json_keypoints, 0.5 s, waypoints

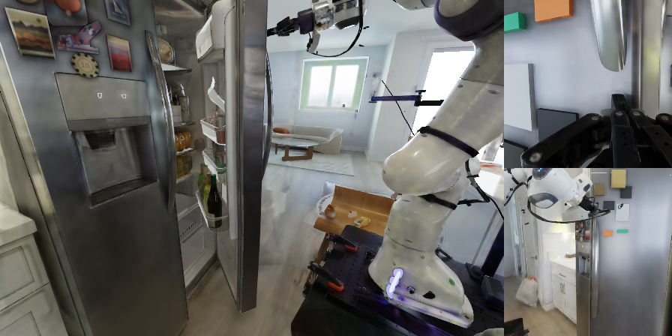R 570 -154 1520, 86 44 -25, -46 89 1, 0. Camera 80 633 1254, 55 -78 -30, -81 -58 2
{"arm": {"points": [466.7, -207.0, 1549.3, 574.7, -162.6, 1519.8, 565.6, -144.8, 1520.0]}}

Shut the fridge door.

{"arm": {"points": [507.2, -124.2, 1551.8, 616.0, -83.5, 1519.9, 607.3, -65.4, 1519.9]}}
